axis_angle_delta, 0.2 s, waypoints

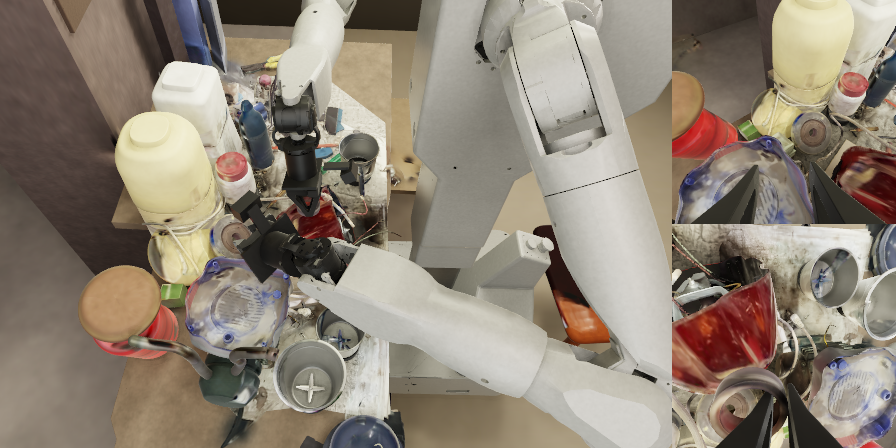R 339 147 286, -10 32 -94, 7 95 31, 10. L 439 265 369, 66 -54 -53, -63 -78 1, 36. Camera 270 739 1152, 1 -54 -84, -100 -2 0

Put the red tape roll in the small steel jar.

right position: -2.0 5.2 -2.4; rotation: 0.13 0.98 -0.12 0.9; gripper: 0.0
left position: 2.3 2.6 0.1; rotation: 0.01 -0.02 1.00 9.9; gripper: 3.6
